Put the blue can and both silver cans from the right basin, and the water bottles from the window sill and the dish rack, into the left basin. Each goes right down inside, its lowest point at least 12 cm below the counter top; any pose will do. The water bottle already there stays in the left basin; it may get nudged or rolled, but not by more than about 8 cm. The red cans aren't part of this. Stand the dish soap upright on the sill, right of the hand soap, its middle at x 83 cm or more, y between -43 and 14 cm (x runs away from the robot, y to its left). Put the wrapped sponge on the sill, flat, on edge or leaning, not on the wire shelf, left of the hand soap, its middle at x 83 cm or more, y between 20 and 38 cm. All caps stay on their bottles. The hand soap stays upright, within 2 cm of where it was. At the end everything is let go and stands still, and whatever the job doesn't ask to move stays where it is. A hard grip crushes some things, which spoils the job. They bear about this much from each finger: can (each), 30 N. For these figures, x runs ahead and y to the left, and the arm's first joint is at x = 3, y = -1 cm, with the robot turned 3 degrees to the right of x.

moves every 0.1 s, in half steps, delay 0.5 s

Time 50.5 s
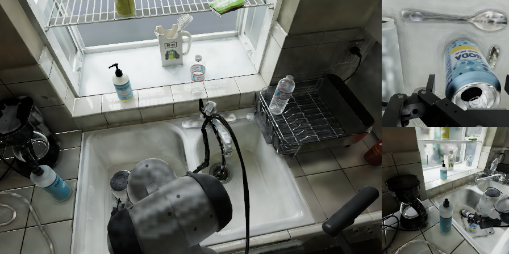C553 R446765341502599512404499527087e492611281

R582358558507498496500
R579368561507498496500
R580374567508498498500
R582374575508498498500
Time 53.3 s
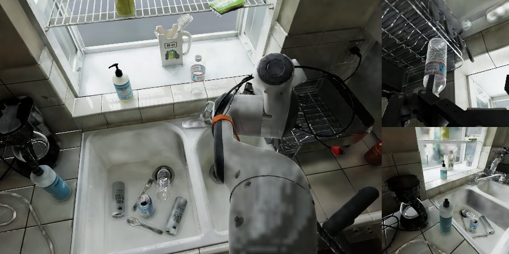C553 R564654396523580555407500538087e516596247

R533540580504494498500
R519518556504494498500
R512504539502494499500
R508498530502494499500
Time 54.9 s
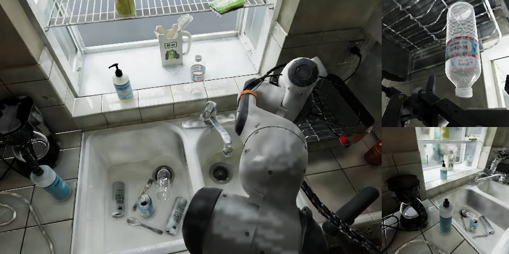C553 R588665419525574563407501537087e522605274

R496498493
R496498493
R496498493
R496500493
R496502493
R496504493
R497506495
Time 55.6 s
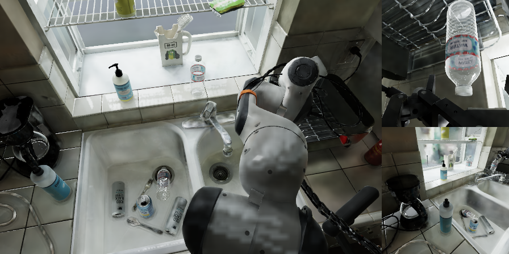C553 R588665419525573563407501537087e522605274

R497504495
R498502496
hold
hold
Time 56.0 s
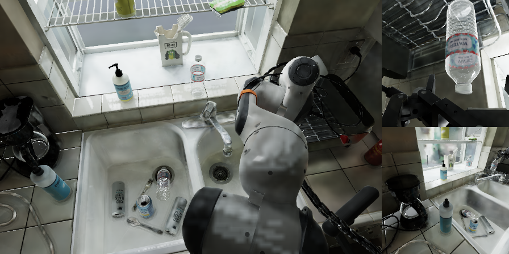C553 R588664419525573563407501537087e522605274

hold
hold
hold
R504512512502498499500
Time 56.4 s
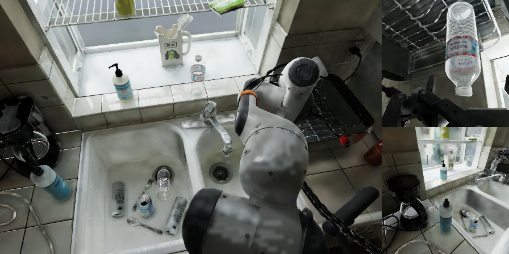C553 R588665418525574563407501537087e522605274

R509522522506494499500
R515540539508494498500
R528554556510494497500
R536564567507498496500
R540566576507498496500
R541554578505500497500
R537542575507502496500
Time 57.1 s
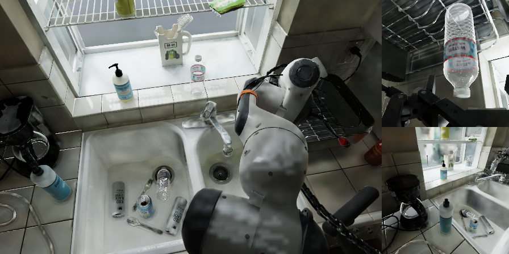C553 R587666419523574563406500535087e522605274

R535530565507502496500
R530520556507502496500
R525510546505502497500
R522504536505502497500
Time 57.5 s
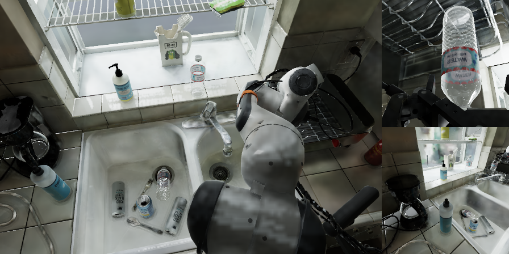C553 R588675423521573565405499532087e524608279

R520500530506502499500
R517500525
R519500524
R516502523
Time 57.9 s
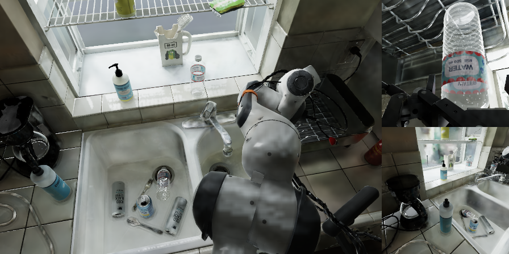C553 R591680429522573565405500532087e526613285

R515502522504500498460
R512504519504500498460
R506502513502500499460
R503500505502500499474
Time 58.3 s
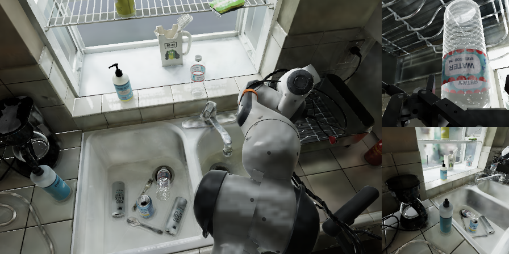C553 R591680430522572566405500532087e526614287

R497500499500500500483
R496500496500500500483
R497500495500500500483
R497500495
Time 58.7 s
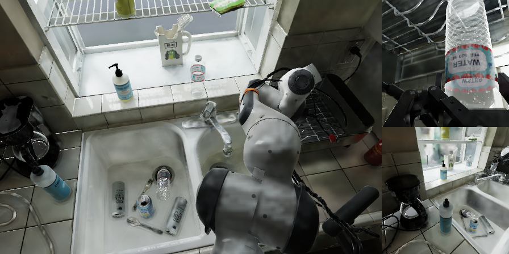C553 R593680433523571567405500533067e527616289

R497500495
R497500495
R497500495
R497480495
R497458495
R497424495
R497394495
R498378492
R500372491494500501490
R500390491493502499490
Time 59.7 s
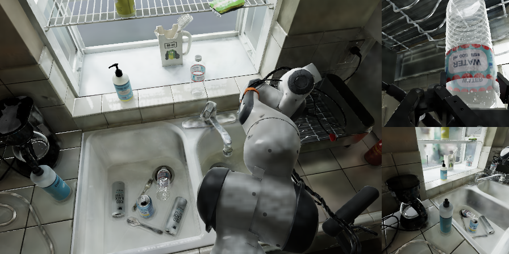C553 R593680434523570567406500533062e528616289

R503410492493504499490
R504448494493506499490
R504478496493506499490
R506496495492506497490
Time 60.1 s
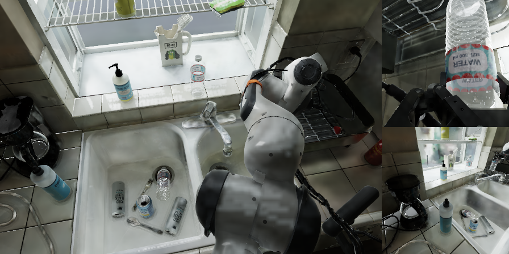C553 R593666434522569569405498531062e527614287

R506502495492508497490
R506502495494508496490
R506500495495508498490
R505500497495506498490
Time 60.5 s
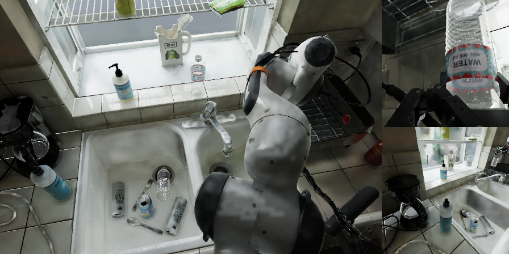C553 R592653434520569570405498530062e526612284

R505498497
R504498500
R504498503
hold
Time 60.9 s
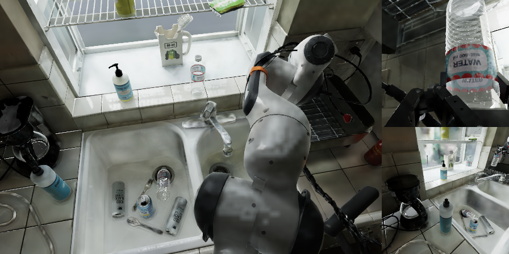C553 R592653434521570569405499531062e526612284

hold
hold
hold
hold
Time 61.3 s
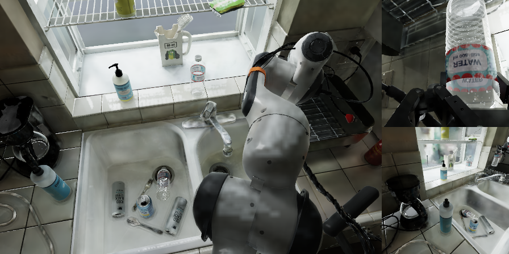C553 R593653433523571567405500533062e526612284

R500468500
R496436497
R475398481500496500490
R455372464498492501490
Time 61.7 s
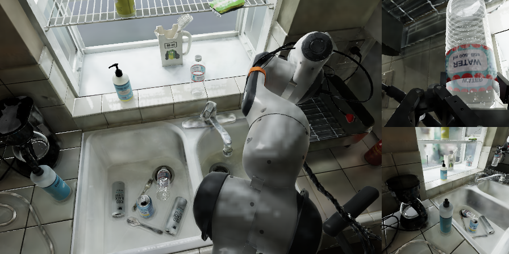C553 R593653433523571566406500533062e526612285

R418380434495486503490
R389396407493482504490
R365434386491478504490
R351470371489476505490
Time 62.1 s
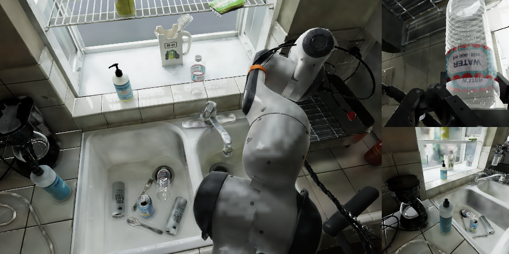C553 R593649434523571567406500533062e526612284

R345508363489474505490
R344528361489472505490
R338544362488470504490
R334550363489470501490
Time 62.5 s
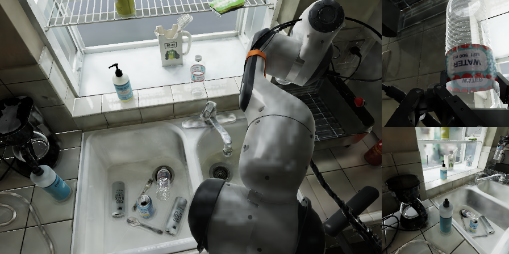C553 R584630428520572567404501528062e523607278

R331558370491468500490
R328562378491468500490
R329568388493468499490
R331574398495468498490
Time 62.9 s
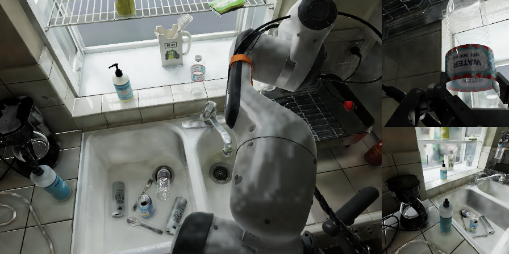C553 R564627414511575565402499519062e518600261

R333580411496468497490
R334584422498470496490
R337590433501470497490
R337592442502472499490
